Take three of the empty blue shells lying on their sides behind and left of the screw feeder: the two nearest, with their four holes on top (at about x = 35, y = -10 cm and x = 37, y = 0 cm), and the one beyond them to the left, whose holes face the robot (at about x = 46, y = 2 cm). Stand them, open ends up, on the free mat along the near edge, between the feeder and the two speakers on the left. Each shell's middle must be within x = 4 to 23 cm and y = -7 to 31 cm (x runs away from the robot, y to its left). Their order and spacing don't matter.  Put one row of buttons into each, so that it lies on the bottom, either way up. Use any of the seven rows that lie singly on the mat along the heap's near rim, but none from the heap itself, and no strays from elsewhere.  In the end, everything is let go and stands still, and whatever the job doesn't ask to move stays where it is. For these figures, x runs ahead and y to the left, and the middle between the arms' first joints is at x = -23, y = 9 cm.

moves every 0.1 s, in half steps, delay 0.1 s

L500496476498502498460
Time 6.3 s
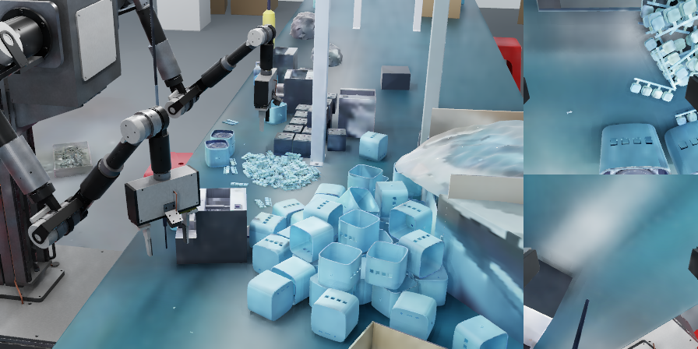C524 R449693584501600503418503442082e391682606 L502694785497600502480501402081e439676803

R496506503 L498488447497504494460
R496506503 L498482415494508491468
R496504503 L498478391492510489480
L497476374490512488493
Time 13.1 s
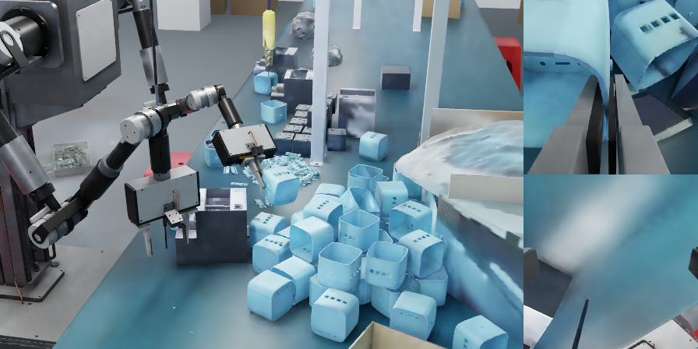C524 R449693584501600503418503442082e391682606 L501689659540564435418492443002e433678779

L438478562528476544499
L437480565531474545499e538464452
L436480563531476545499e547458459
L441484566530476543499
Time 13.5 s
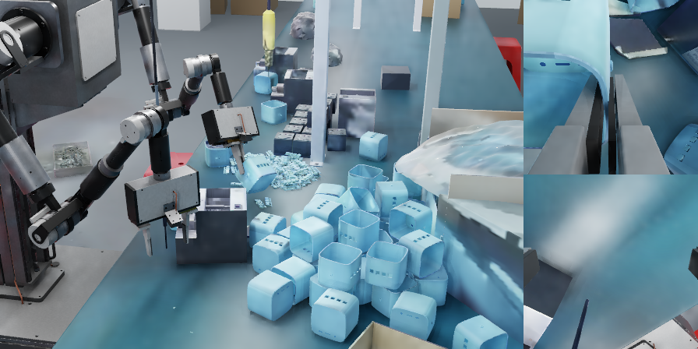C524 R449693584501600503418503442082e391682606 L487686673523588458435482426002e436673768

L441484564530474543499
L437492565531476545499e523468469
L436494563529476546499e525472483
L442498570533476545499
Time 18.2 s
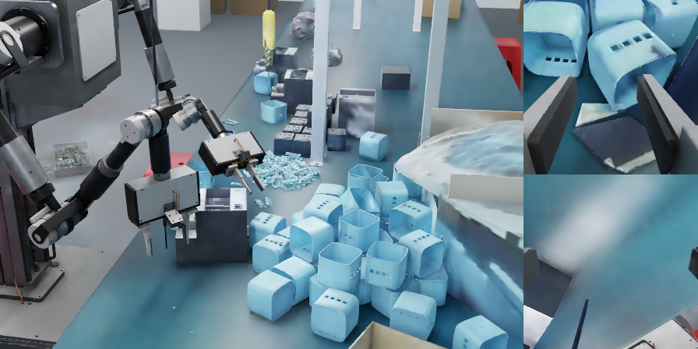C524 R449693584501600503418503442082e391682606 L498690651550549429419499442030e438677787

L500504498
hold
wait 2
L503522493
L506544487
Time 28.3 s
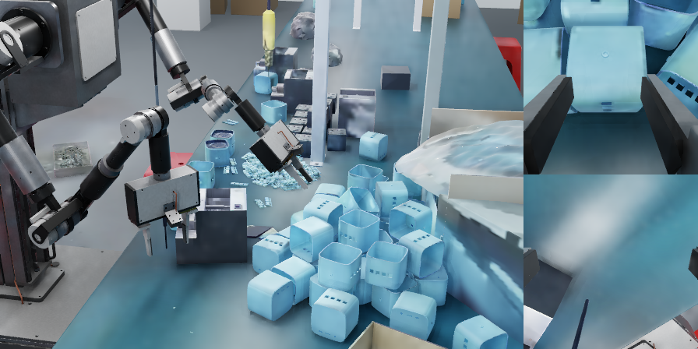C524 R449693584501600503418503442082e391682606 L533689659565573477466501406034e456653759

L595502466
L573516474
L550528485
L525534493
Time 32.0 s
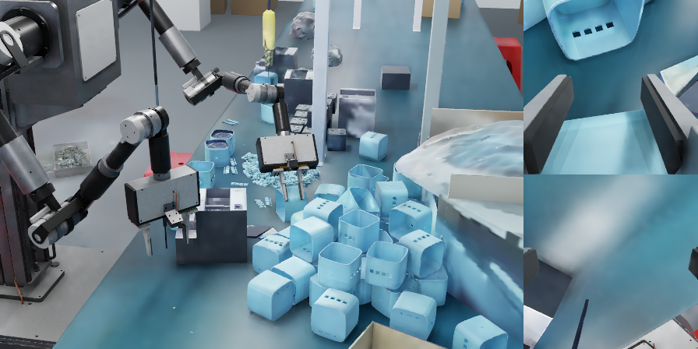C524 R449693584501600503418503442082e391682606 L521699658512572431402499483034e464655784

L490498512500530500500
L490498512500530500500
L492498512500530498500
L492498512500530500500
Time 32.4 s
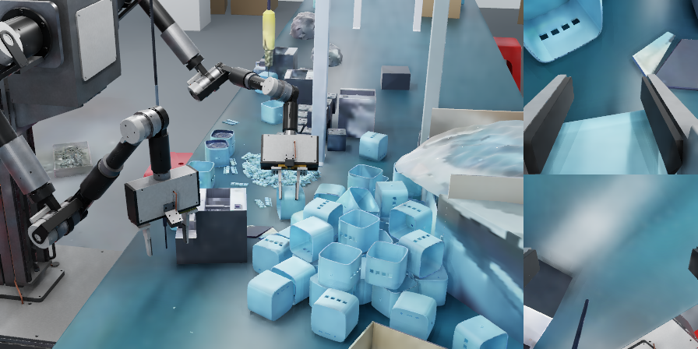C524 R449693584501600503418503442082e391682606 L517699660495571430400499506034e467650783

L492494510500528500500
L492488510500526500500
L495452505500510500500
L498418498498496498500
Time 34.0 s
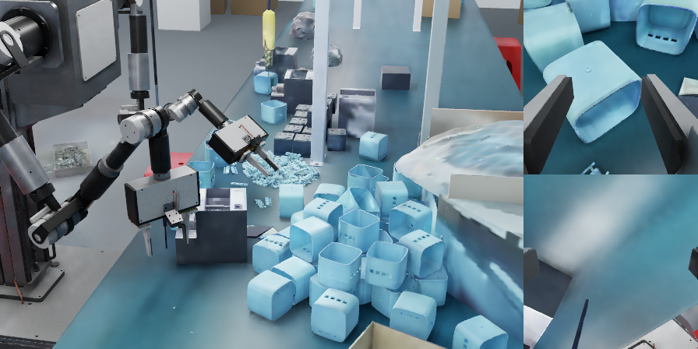C524 R449693584501600503418503442082e391682606 L507688678573553456446506416034e411686780

L479508516491454498500
L482506513493462497500e482494471
L488504510495474497500e513496492
L493498505497484496500
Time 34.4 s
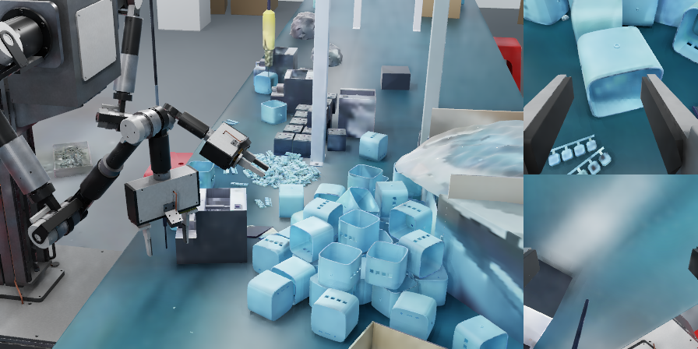C524 R449693584501600503418503442082e391682606 L503690681585549479476501403034e398686769

L496500503498492498500
hold
hold
hold
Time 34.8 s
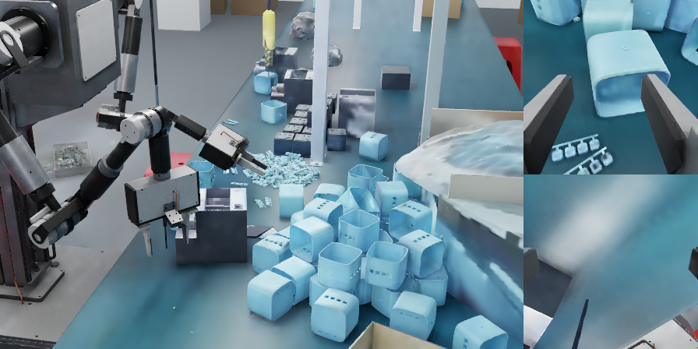C524 R449693584501600503418503442082e391682606 L502689682587547483481500402034e399686769

L509522504500498500492
L518546509500496500492
L531568515502494502500
L540578517502494502500e544502528
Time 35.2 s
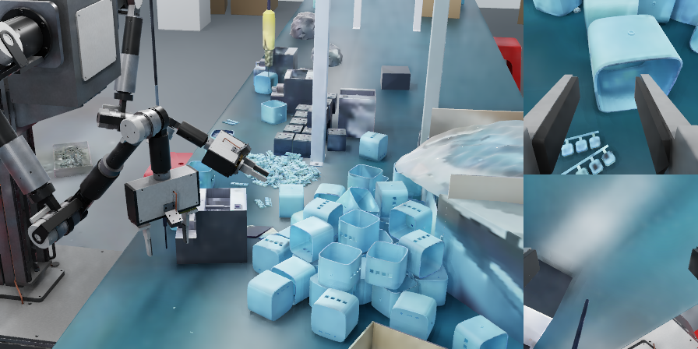C524 R449693584501600503418503442082e391682606 L504696683587548485483500402028e400686770

L549562509e557498524
L555540500
L547522499
L537512503
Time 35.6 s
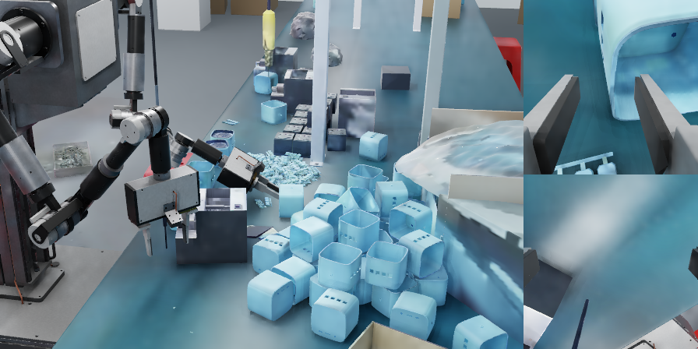C524 R449693584501600503418503442082e391682606 L514708685587548487485501401028e408685773

L519506503e526496509
L507502503e518498509
hold
hold
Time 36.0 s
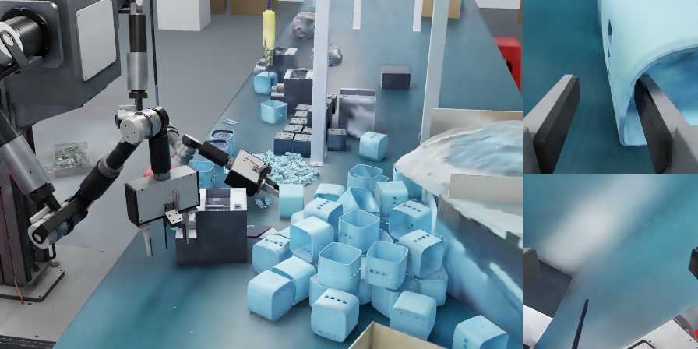C524 R449693584501600503418503442082e391682606 L518709685587548487485501401028e413685774

hold
L500500500500500498473
L500500500500500500472
hold
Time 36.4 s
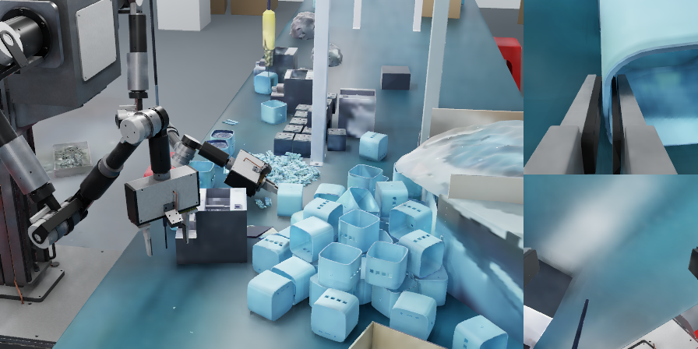C524 R449693584501600503418503442082e391682606 L518709685587548487485500401003e413685774

hold
hold
hold
L494476501
L488454502
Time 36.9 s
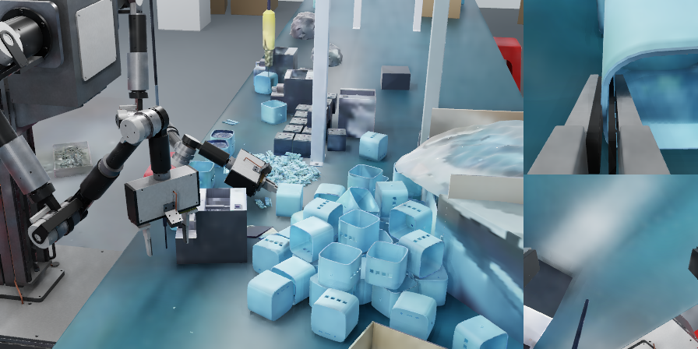C524 R449693584501600503418503442082e391682606 L518709685587548487485501401002e413685773

L484432501
L480420500
L482428499498500498499e509496496
L484440499e516496499
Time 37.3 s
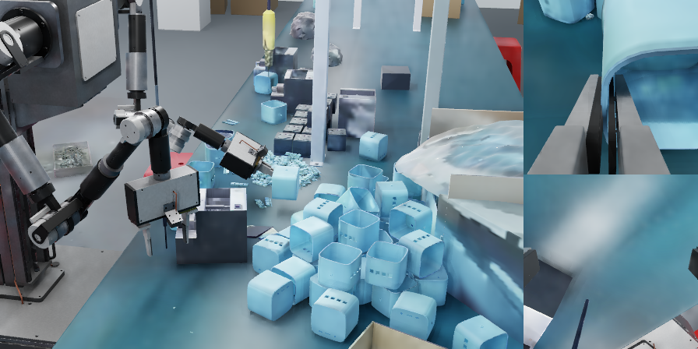C524 R449693584501600503418503442082e391682606 L514695686587548487485501401002e412684772

L494466499
L500488498
hold
hold
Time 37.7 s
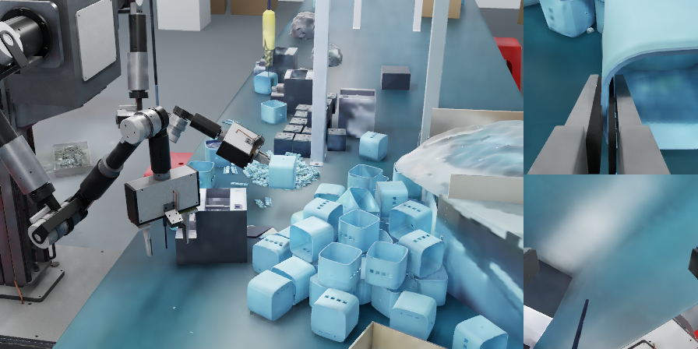C524 R449693584501600503418503442082e391682606 L513689686587547487485500401002e413684771

L488498502500500512499
L478494504502500524499
L466486504505500538499
L456484506507500548499e534468443
L448478506504498556499e556456439
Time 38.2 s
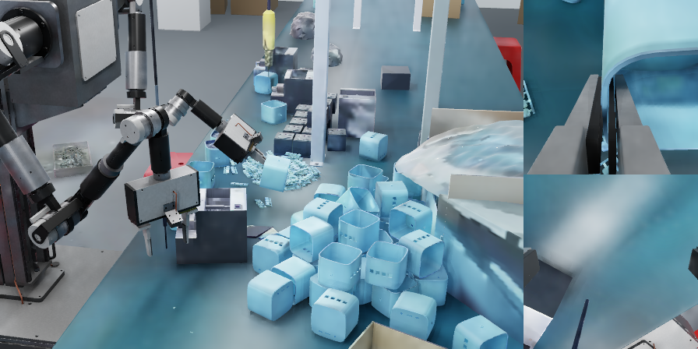C524 R449693584501600503418503442082e391682606 L506689687574567490485501401002e414681764

L449472508507500560499
L448474504507500560499
L450478507509500557499e616432487
L451484509509500557499e605432495
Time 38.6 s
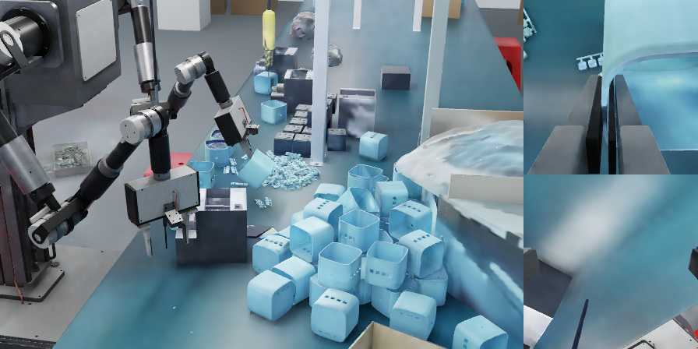C524 R449693584501600503418503442082e391682606 L493686688536593494485500401002e430670755

L453486511509500559499
L451492511509500559499
L447496508509500559499e559448499
L447504510509498559499e551454503
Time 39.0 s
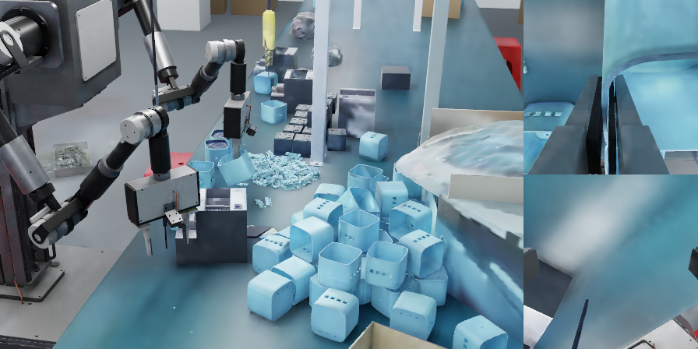C524 R449693584501600503418503442082e391682606 L481684690491600501484499401002e446658753

L452508513509498559499
L465542509506500544499
L478574502505500526499e517500523
L487578505505500513499e521504535
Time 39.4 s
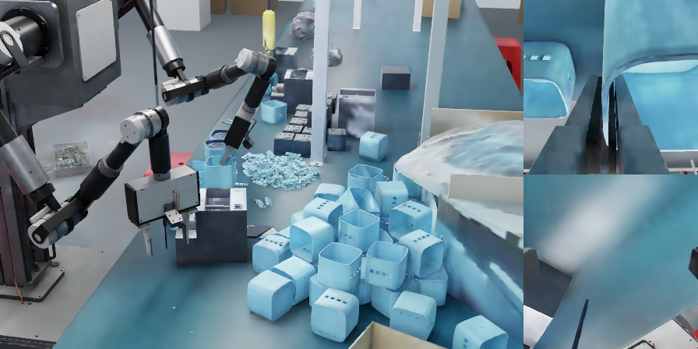C524 R449693584501600503418503442082e391682606 L472691692456590505485499401002e452652753

L499568508
L500550502
L498536502
L498522502e523494526
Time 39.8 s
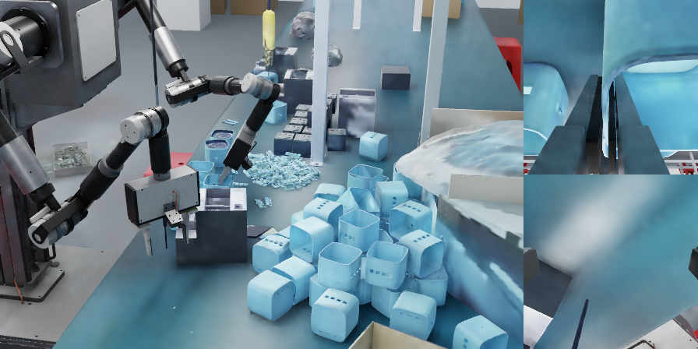C524 R449693584501600503418503442082e391682606 L471703692453588507485500401002e455653757

L500514500e530488529
L505508505
L502502502
hold
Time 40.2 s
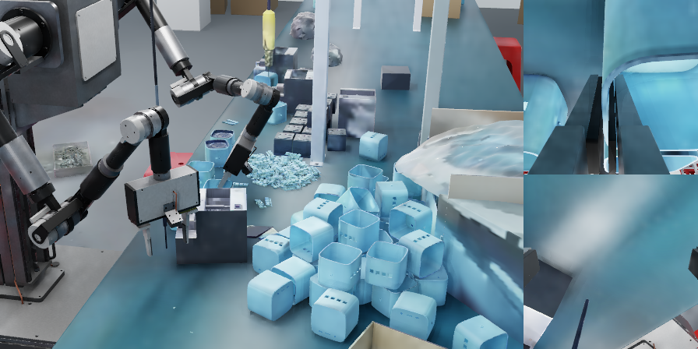C524 R449693584501600503418503442082e391682606 L471706693453588507485500401002e458652761

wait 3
L500500500500500500532
L500500500500500500532
L500500500500500500513
hold
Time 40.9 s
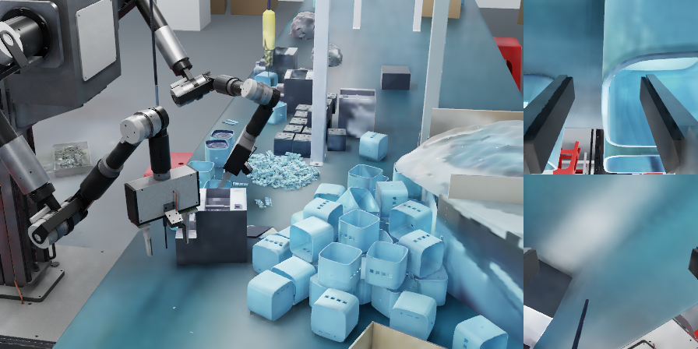C524 R449693584501600503418503442082e391682606 L471706693453588507485500401033e458652761

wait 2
L502478500
L504456499
L511428506497500494500
L517410513496500491500e537470526
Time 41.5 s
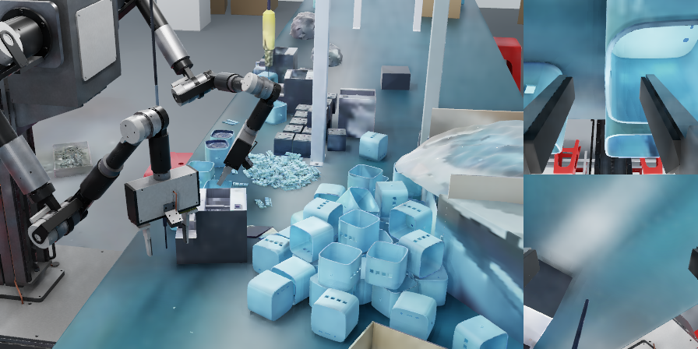C524 R449693584501600503418503442082e391682606 L471700693453588507485500401033e459651762

L530446553495502471500e537502579
L548488597494502448500
L542518604492502449500
L536528597493502452500
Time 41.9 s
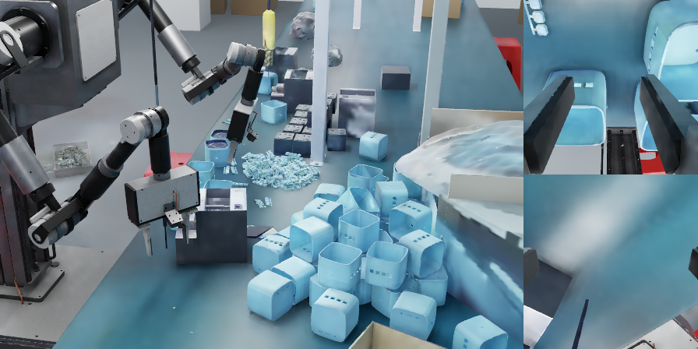C524 R449693584501600503418503442082e391682606 L479690706478597503485499401033e463653777

L525546571496500468500
L512558543499500482500e458550548
L504548520501502492500e456546514
L495538505
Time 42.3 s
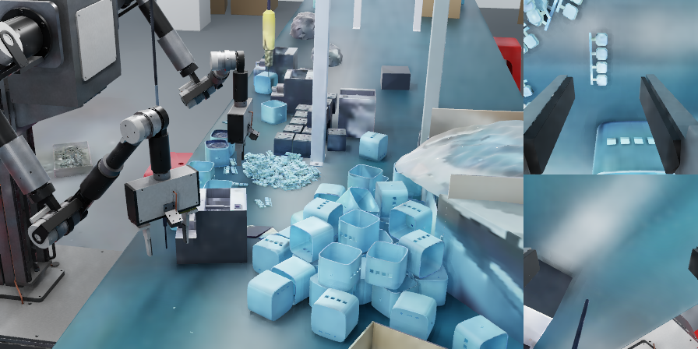C524 R449693584501600503418503442082e391682606 L484700718499600501484501401033e459662794

L498518500
L498506502
hold
hold
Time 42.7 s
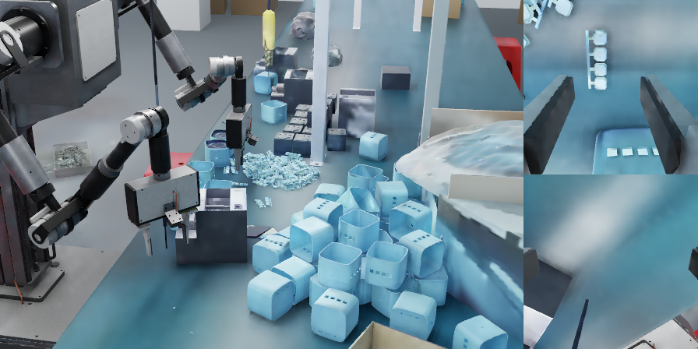C524 R449693584501600503418503442082e391682606 L484702718500600500483500401033e456665794

L501520504
L499538506
L498552513
L496560513e459536508
L498550511e455536498
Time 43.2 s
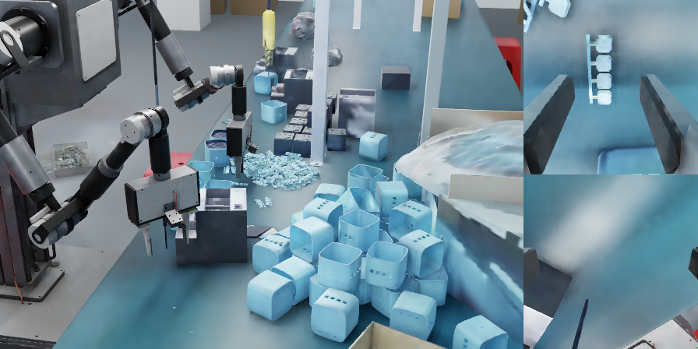C524 R449693584501600503418503442082e391682606 L484711720500600500483500401033e454667797

L494538501
L498524500
L498514500
L500506500e484510493
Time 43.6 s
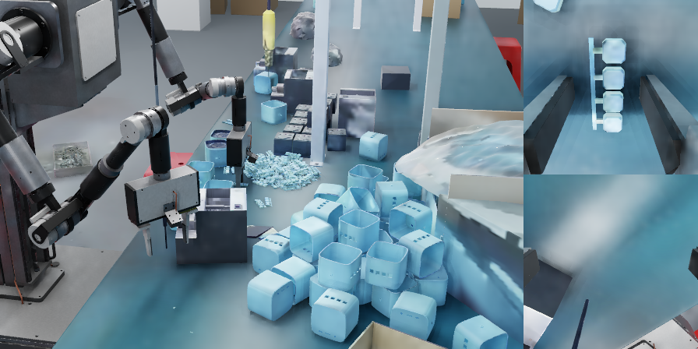C524 R449693584501600503418503442082e391682606 L484717721500600500483500401033e448671796

Le486510492
hold
hold
hold
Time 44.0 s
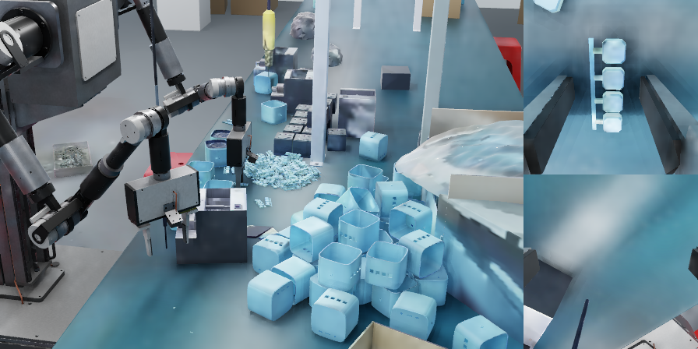C524 R449693584501600503418503442082e391682606 L484717721500600500484500401033e447672795

L498502500500502500495
L498502500500502500495
L498502500500502500492
L498498500500502500492
L500500500500502500492
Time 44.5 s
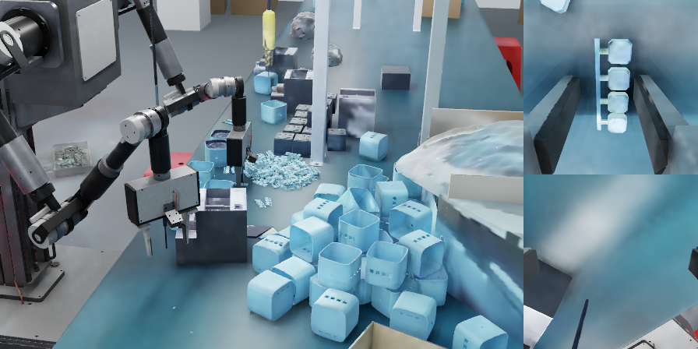C524 R449693584501600503418503442082e391682606 L484717721500600501484501401026e447672796

L500502500500500500492
L498502500500500500492
L498502498498500500492
L500502498498500500492
